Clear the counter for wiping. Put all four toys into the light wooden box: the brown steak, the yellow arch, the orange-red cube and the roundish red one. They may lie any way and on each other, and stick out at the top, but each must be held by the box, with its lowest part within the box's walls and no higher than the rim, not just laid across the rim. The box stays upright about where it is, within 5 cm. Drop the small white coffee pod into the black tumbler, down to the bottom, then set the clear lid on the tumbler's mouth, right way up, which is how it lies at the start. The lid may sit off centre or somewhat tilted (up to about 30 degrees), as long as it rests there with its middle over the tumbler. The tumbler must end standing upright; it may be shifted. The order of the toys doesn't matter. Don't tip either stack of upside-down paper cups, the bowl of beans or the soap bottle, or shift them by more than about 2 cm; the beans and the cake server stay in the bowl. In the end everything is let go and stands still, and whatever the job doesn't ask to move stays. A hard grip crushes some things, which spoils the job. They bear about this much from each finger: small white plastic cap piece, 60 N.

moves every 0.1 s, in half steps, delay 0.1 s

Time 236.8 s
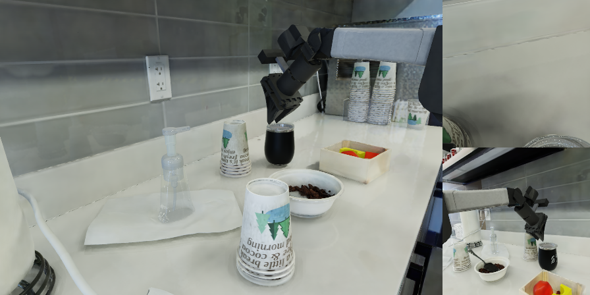C518 R534545445456566561581500558026

R501506499
R501506499
R501504499
R504476496501500501500
R507448493
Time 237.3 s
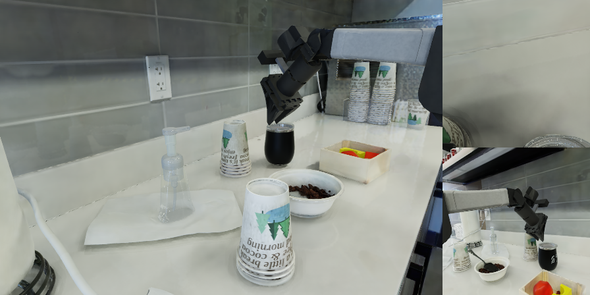C518 R534545445456566561581500558026

R515430483
R514410486508500506500
R528440468500500500500
R534452457499500499500
R544468445496500496500
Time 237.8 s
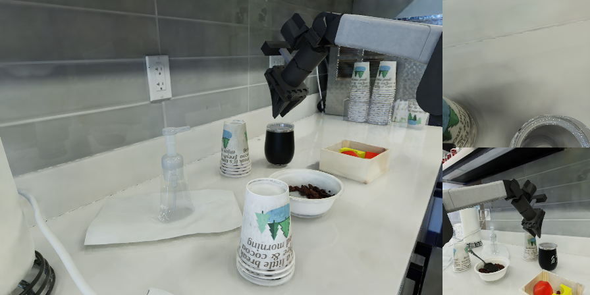C518 R537540440458570558581500558026

R554472435492500494500
R555456433494500494500
R558448431494500494500
R548452440496500496500
R537458454500498497500
